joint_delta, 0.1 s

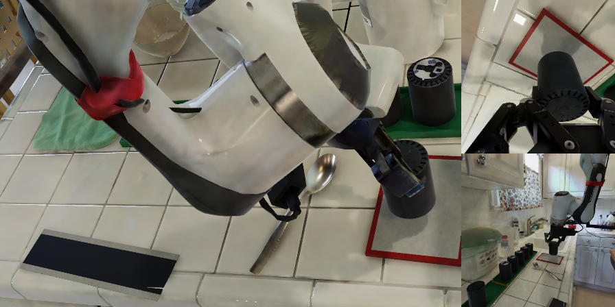R joints 32 21 -39 -146 -35 173 91, 483 -90 111, 18 -32 -93, 87 49 0, 60. Camera 0 -202 708, 60 39 -70, 24 -92 -31

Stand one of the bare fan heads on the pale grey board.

R488516504480494541492459
